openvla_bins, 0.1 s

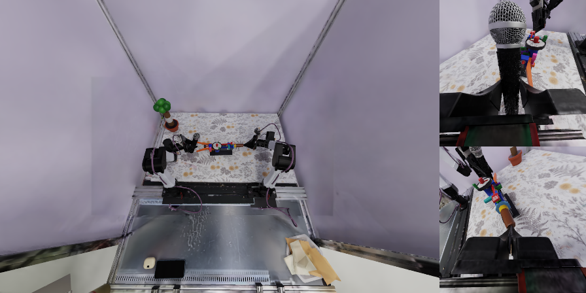R 200 -16 1019, -95 -17 25, 30 -57 77, 0. L -192 -18 995, 92 -34 21, 40 79 -47, 37. Camera 972, 0 -50 -87

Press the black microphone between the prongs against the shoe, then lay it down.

128 128 128 128 128 128 0 129 128 131 126 129 129 0
